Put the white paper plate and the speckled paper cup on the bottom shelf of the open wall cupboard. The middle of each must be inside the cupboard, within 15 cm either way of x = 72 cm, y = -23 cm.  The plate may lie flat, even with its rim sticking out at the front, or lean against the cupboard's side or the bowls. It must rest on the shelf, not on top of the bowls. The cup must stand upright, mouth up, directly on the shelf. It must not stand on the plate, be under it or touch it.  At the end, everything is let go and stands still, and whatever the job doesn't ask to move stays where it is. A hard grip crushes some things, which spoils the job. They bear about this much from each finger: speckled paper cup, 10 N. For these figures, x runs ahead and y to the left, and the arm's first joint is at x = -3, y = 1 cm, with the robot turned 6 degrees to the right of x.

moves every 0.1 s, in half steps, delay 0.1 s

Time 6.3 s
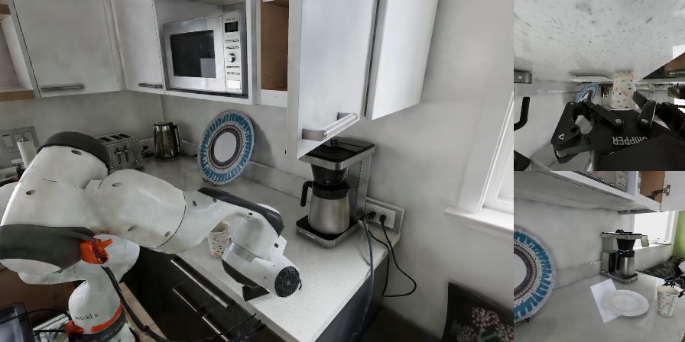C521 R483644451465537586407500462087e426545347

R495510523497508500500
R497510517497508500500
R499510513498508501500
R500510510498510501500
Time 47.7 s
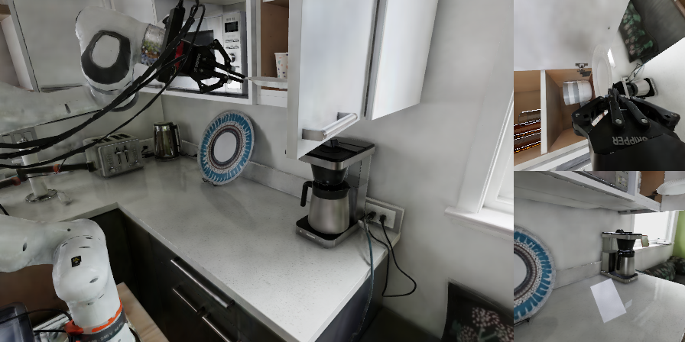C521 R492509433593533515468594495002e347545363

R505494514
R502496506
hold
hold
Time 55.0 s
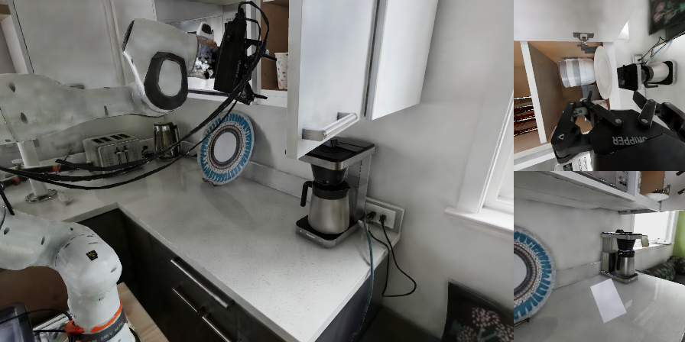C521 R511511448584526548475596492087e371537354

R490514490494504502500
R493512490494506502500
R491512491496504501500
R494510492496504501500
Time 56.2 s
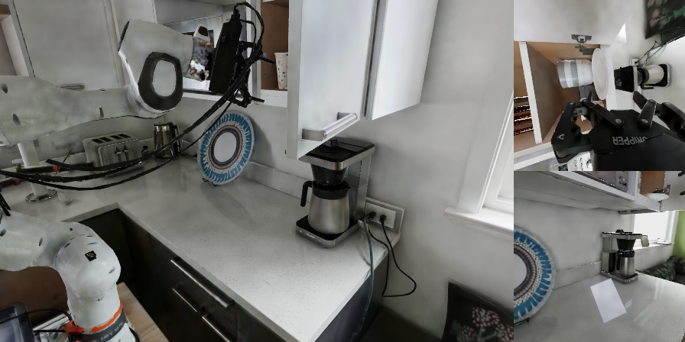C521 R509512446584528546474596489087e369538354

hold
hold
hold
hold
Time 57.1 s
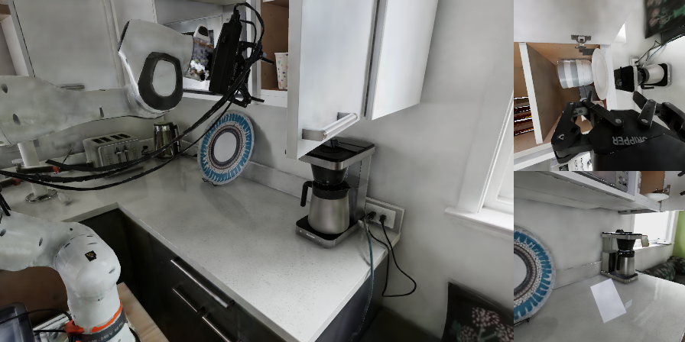C521 R509512446584528546474596490087e369538354

done
